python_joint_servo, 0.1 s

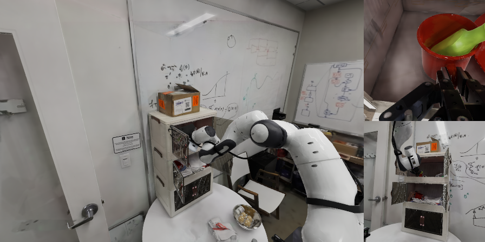R joints -18 42 19 -91 -50 186 -150, 855 59 597, 80 19 -57, 23 -97 -1, 15. Camera -21 505 1105, 84 -44 -31, -47 -88 -2
arm.servo_j([-0.321, 0.737, 0.338, -1.591, -0.875, 3.255, -2.616])
arm.gripper.move(0.015)

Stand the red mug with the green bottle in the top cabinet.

arm.servo_j([-0.358, 0.779, 0.392, -1.553, -0.895, 3.230, -2.650])
arm.gripper.move(0.032)
